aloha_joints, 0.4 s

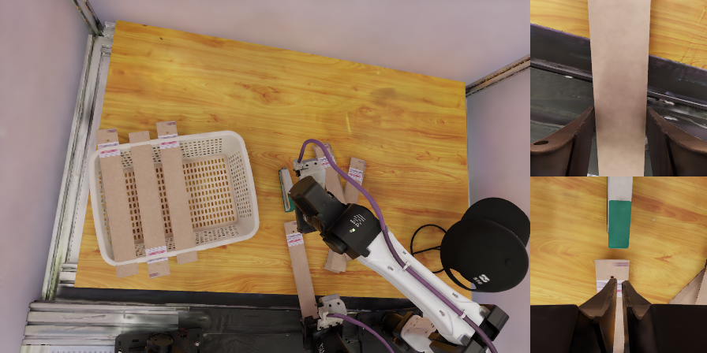R joints 43 114 94 -57 8 31, 302 -35 94, 26 5 -96, 20 -98 0, 4. L joints -93 122 90 -66 -30 -104, 34 -71 36, 50 9 -86, 15 -99 -2, 43. Camera 302 198 827, 13 -19 -97, -2 -98 19
[-1.627, 2.127, 1.569, -1.156, -0.526, -1.807, 0.50, 0.749, 1.990, 1.645, -0.995, 0.135, 0.540, 0.05]

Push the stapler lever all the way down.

[-1.627, 2.151, 1.595, -1.147, -0.501, -1.801, 0.00, 0.749, 1.990, 1.645, -0.995, 0.135, 0.540, 0.05]
